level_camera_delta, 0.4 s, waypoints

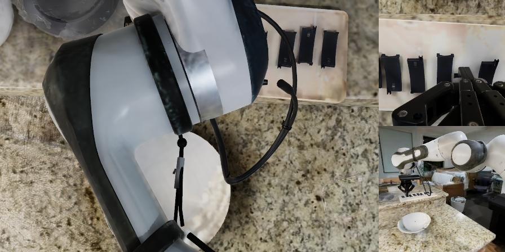R -24 658 195, 1 100 5, -100 1 3, 2. Camera 803, -1 99 12, 100 1 0

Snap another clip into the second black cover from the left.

R496505478494501501499
